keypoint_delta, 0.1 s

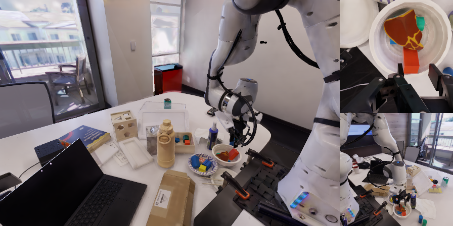R 336 538 678, 3 100 7, -14 -6 99, 41. Camera 667, 1 48 88, 100 -1 0

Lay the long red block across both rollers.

R503513499513499513511497503
